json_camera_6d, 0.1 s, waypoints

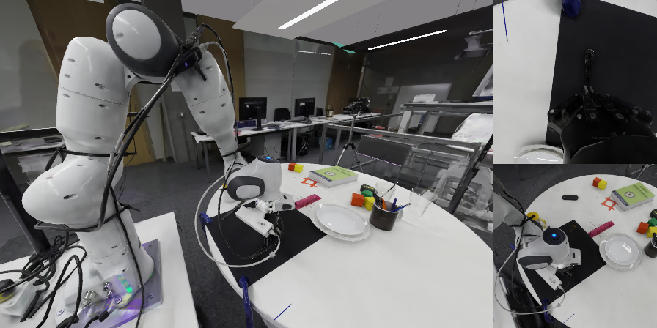R 82 299 638, 4 93 37, -68 -24 69, 5. Camera 538, -3 -93 -37
{"arm": {"position": [0.082, 0.299, 0.638], "rotation": [-0.729, 0.281, -0.624, -0.683, -0.244, 0.688], "gripper": 0.005}}

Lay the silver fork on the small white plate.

{"arm": {"position": [0.075, 0.270, 0.625], "rotation": [-0.729, 0.268, -0.630, -0.684, -0.247, 0.686], "gripper": 0.000}}
